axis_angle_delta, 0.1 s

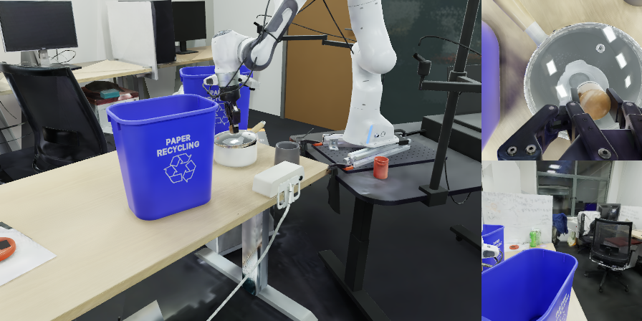R 526 -43 130, -11 0 -99, -1 100 1, 37. Camera 894 1288 593, -26 -88 -40, -96 29 -1

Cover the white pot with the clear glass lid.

position: -0.1 -0.1 -0.1; rotation: -0.21 0.13 -0.97 0.3; gripper: 0.6
